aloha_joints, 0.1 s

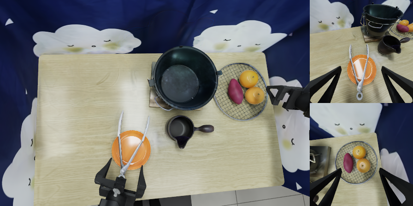R joints -3 49 -4 -91 -53 -6 62, 422 -488 176, 57 0 -82, -12 -99 -8, 92. L joints -33 -5 -25 129 -9 3 -41, 223 67 154, 77 -28 -57, -34 -94 2, 96. Camera 334 26 733, 14 -12 -98, -9 -99 10
[-0.584, -0.088, -0.429, 2.253, -0.155, 0.050, -0.718, 0.96, -0.052, 0.857, -0.068, -1.597, -0.924, -0.096, 1.082, 0.92]

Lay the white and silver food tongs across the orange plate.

[-0.585, -0.106, -0.427, 2.263, -0.154, 0.048, -0.721, 0.97, -0.052, 0.857, -0.068, -1.597, -0.924, -0.096, 1.082, 0.93]
